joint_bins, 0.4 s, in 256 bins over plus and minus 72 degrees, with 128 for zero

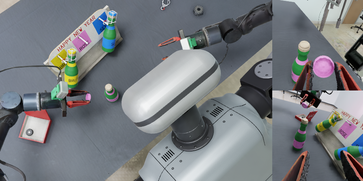R joints 1 97 -36 -16 9 -41, 292 -180 224, 42 89 -18, 88 -35 34, 39. L joints -22 136 -89 -63 71 87, 346 134 196, -51 -82 -26, -86 47 22, 27. Camera 90 121 1064, 18 -15 -97, -64 -76 0

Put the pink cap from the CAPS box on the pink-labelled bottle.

122 141 121 120 145 117 116 136 139 135 105 103 105 0
